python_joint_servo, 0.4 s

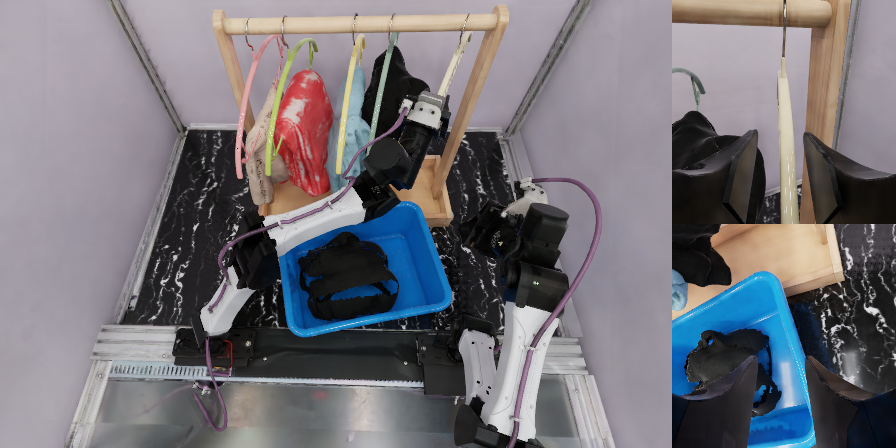R joints -16 38 59 -56 -22 13, 198 -287 285, 84 14 -52, -8 -92 -39, 40. L joints -61 128 123 36 -32 17, 392 -192 468, 82 -37 45, -41 -91 1, 39. Camera -194 -18 972, 50 3 -87, 3 -100 -1
right.servo_j([-0.279, 0.656, 1.036, -0.979, -0.376, 0.230])
right.gripper.move(0.040)
left.servo_j([-1.064, 2.226, 2.144, 0.632, -0.566, 0.305])
left.gripper.move(0.039)

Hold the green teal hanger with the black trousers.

left.servo_j([-1.121, 2.043, 2.035, 0.629, -0.660, 0.395])
left.gripper.move(0.040)
